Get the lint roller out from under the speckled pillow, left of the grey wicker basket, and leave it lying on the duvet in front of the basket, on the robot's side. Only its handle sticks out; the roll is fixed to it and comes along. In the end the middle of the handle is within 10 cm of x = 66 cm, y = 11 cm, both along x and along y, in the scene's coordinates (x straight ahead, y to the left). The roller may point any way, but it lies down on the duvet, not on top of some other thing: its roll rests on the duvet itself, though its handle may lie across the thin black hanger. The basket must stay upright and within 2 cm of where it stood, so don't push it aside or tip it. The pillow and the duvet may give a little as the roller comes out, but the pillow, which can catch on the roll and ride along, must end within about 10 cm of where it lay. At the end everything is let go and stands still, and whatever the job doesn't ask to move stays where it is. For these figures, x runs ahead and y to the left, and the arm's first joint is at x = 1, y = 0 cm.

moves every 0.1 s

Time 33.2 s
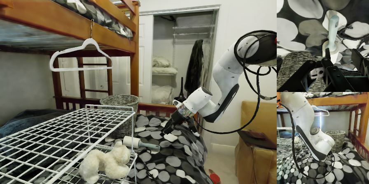C512 R538601437442579519468500405042e612486370

hold
hold
hold
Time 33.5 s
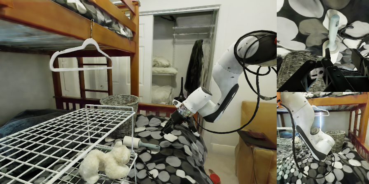C512 R538601437442579519469500405042e612486370

done
